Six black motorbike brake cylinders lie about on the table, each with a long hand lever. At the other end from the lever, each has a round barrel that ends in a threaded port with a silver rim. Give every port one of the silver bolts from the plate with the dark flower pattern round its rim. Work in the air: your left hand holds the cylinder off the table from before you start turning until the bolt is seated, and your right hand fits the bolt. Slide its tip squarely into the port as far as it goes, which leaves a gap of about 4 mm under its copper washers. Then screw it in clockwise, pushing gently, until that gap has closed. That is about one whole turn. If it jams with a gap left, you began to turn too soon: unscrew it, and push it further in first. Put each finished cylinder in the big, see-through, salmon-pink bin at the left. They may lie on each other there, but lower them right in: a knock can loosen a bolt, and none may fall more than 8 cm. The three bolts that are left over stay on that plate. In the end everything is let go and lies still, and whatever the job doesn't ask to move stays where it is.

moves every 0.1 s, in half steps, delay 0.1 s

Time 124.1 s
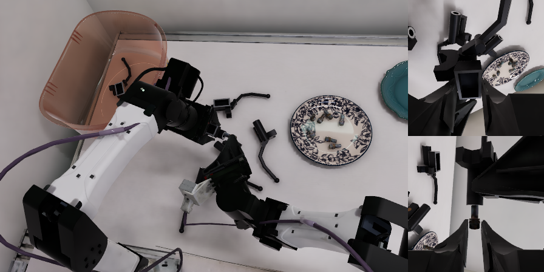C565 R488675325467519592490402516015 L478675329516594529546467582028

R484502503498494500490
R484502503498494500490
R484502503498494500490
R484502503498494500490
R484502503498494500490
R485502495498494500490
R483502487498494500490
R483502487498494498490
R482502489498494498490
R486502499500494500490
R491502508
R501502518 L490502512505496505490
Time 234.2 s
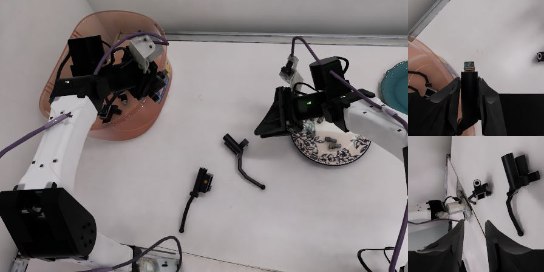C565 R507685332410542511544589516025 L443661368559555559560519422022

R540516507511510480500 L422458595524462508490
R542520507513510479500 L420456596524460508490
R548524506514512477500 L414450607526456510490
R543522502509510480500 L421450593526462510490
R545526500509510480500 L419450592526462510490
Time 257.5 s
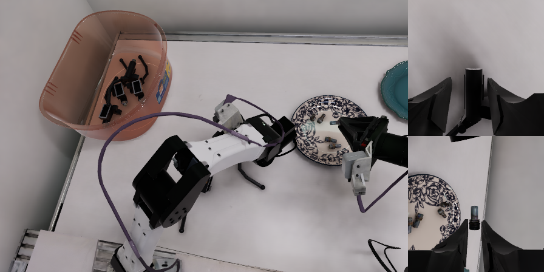C565 R551675330422534553497414551015 L483711337446557562575501566045

L500494512
L500494512
L499492508
L499492506
L499492504
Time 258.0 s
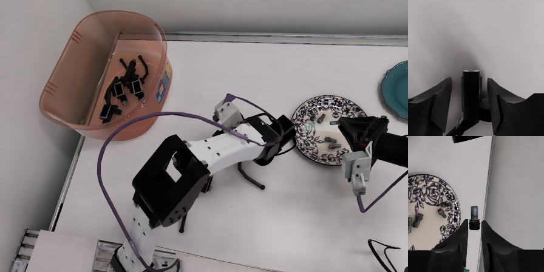C565 R551675330422534553497414551015 L483711338446557562576500565045

L499492504
L498492502
L498492502
L500494502
L500494502
L500496500
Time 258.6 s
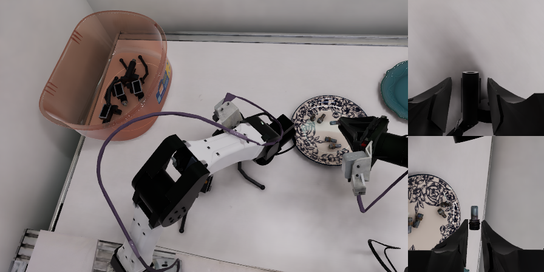C565 R551675330422534553497414551015 L483711339446556563576499565045

hold
hold
hold
hold
hold
L500500500498500500460
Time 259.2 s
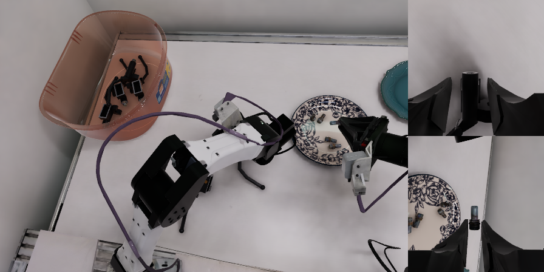C565 R551675330422534553497414551015 L483710339446556563576499565045

L500500500498500500460
L500500500498500500466
L500500500498500500478
L500500500500500500478
L500500500500500500478
R486500501 L510476488
R469500499502498498490 L522452476
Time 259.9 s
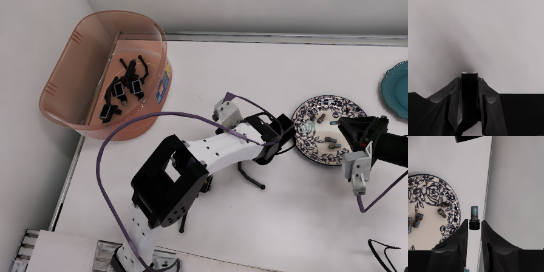C565 R551675330422534553497414551015 L483710339446556563576499565022

R456498502 L529426468
R447496501504498497490 L537402471
R466496504 L532420476503502495490
R469494508506502497490 L517424481501508496490
R467494508506502497490 L505432485500516498490
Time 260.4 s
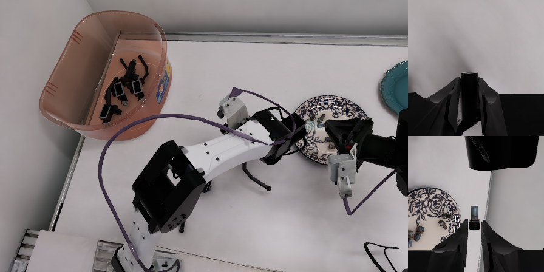C565 R543675329422536551494414551015 L487699335447555564577500564022

R454494506508500497490 L500444490500530500490
R448494507508500499490 L498460490500544502490
R451494511508502499490 L503478493500554502490
R452496513506502499490 L515486503502558502490
R453502512506502497490 L529488513504562497490
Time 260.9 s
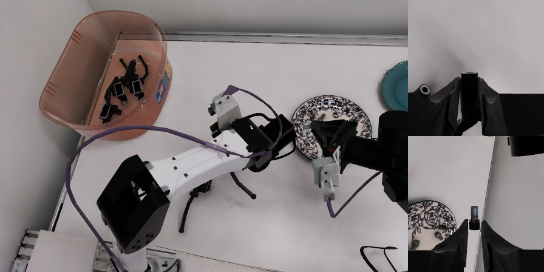C565 R533674328421536549491413548015 L481691331459555572588505547022

R452500513506502497490 L533488516505562495490
R452494515508502499490 L536486518505564493490
R448488517508502499490 L536482518505564493490
R449484521510504500490 L540480519504566491490
R445478524512504500490 L542478517504566491490
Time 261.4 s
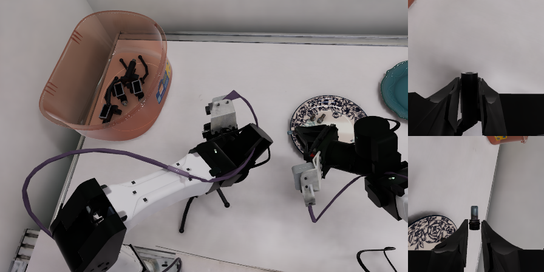C565 R525677327421539547487414549015 L479690330480556580598508519022

R446472526514502501490 L541478515504568491490
R444468526514502501490 L541478513506570489490
R444468526514502501490 L543476511506570489490
R441470525513502502490 L542474509506572489490
R441470523513502502490 L546470508508572488490
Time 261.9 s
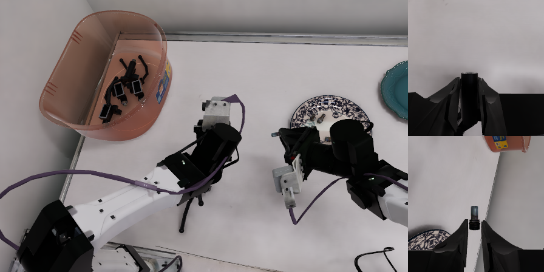C565 R515678327421540547484413547015 L476688331509559580598509483022

R441472523513502504490 L546470506508574488490
R441470523513502504490 L545470504508574488490
R441470523513502504490 L547470502508576488490
R441470523513502504490 L547468500510576488490
R441468523513502504490 L546468498510576486490
